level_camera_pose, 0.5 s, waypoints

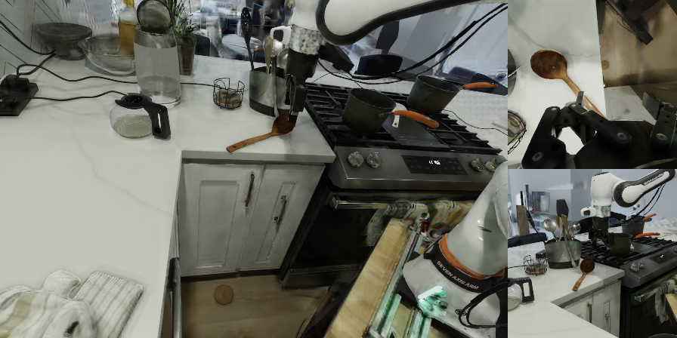R 148 295 623, 4 100 7, 2 7 -100, 84. Camera 444, 10 63 77, 99 -16 0
R537574406504600507502507400084

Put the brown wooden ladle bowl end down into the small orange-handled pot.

R503584408513599511564500424084
